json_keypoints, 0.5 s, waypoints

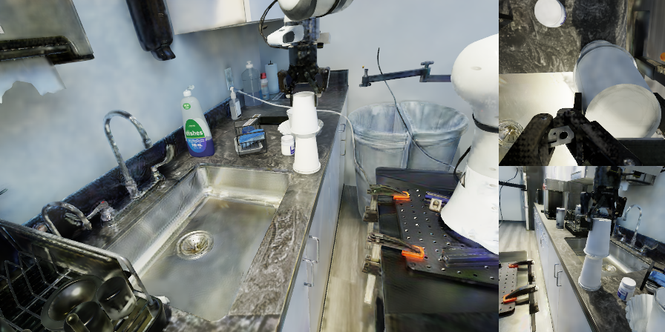R 413 -166 215, 2 -2 -100, -100 5 -2, 67. Camera 277 564 431, 37 -80 -48, -93 -35 -14
{"arm": {"points": [410.9, -163.1, 335.3, 456.1, -168.0, 216.1, 369.6, -163.7, 214.6]}}

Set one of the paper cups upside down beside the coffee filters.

{"arm": {"points": [403.1, -257.4, 332.8, 445.8, -260.0, 212.6, 359.5, -255.8, 213.0]}}
